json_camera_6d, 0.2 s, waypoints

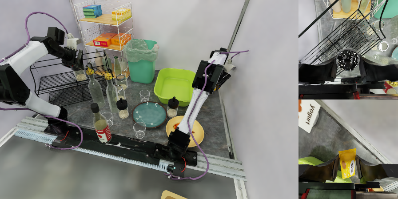R 434 -91 982, 42 51 75, 46 60 -66, 56. L -419 -192 871, 19 5 98, 96 19 -20, 61. Camera 682, 0 -73 -68
{"right": {"position": [0.434, -0.091, 0.982], "rotation": [0.783, -0.622, -0.020, 0.458, 0.597, -0.659], "gripper": 0.056}, "left": {"position": [-0.419, -0.192, 0.871], "rotation": [0.201, -0.980, 0.012, 0.960, 0.195, -0.200], "gripper": 0.061}}

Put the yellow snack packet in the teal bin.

{"right": {"position": [0.435, -0.096, 0.979], "rotation": [0.777, -0.629, -0.031, 0.458, 0.598, -0.658], "gripper": 0.049}, "left": {"position": [-0.419, -0.189, 0.872], "rotation": [0.205, -0.978, 0.026, 0.960, 0.196, -0.199], "gripper": 0.040}}
